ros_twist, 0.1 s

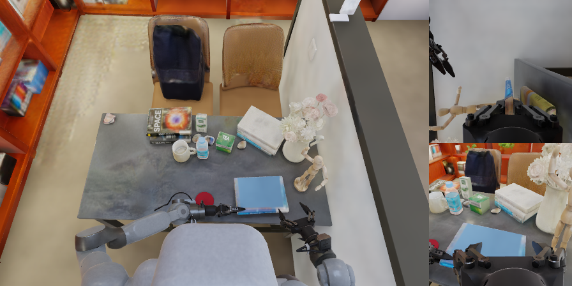R 302 -326 235, 80 23 -55, 28 -96 0, 89. L 324 -157 85, 6 -99 -12, -1 12 -99, 15. Camera 45 -37 1296, 45 1 -89, 1 -100 0

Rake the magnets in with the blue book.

right_twist: {linear: {x: 0.000, y: 0.000, z: 0.000}, angular: {x: 0.00, y: 0.00, z: 0.00}}
right_gripper: {position: 0.089}
left_twist: {linear: {x: -0.008, y: 0.062, z: 0.017}, angular: {x: -0.01, y: -0.03, z: 0.29}}
left_gripper: {position: 0.000}
